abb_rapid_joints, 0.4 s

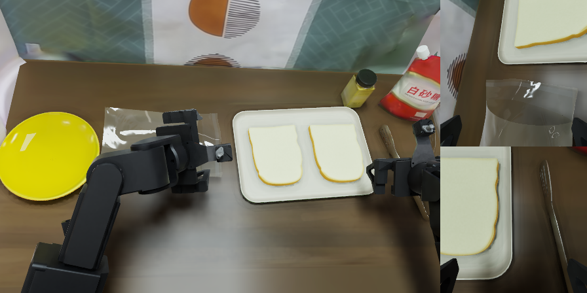R joints -3 27 3 -109 -26 -9 78, 402 -307 81, 52 2 -85, 4 -100 0, 99. L joints 21 -18 -16 103 5 -62 -50, 439 89 119, 53 -50 -68, -83 -15 -54, 99. Camera 138 115 760, 42 -9 -90, -4 -100 8
T_ROB_R: MoveAbsJ [-3.4,27.1,2.8,-109.4,-25.7,-9.0,78.0], vmax, fine, tool0;
T_ROB_R: g_MoveTo 99.1;
T_ROB_L: MoveAbsJ [20.7,-18.1,-15.9,102.8,5.5,-62.4,-50.3], vmax, fine, tool0;
T_ROB_L: g_MoveTo 99.2;

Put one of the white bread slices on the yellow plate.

T_ROB_L: MoveAbsJ [35.7,-10.1,-39.0,92.5,-6.6,-67.0,-28.4], vmax, fine, tool0;
T_ROB_L: g_MoveTo 100.0;
